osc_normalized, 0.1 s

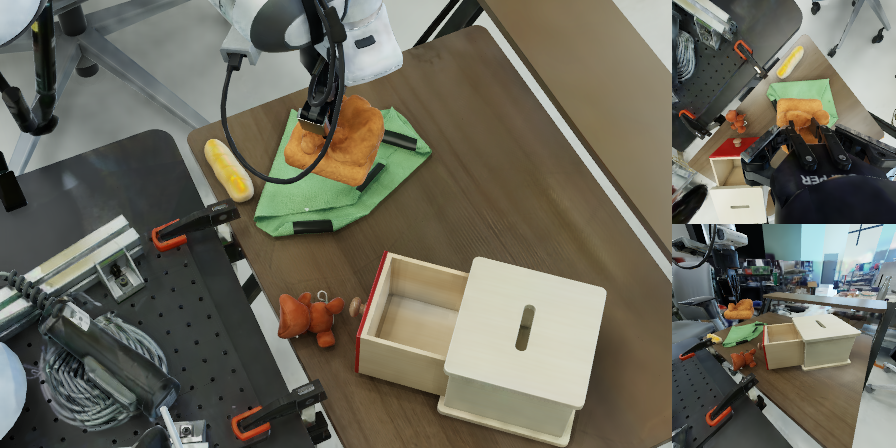R 477 150 156, -6 3 -100, 63 77 -1, 34. Camera 179 -639 1265, 20 50 -85, 93 -36 1

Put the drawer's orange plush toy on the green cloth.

[0.004, 0.035, -0.074, -0.004, -0.005, -0.001, 0.99]
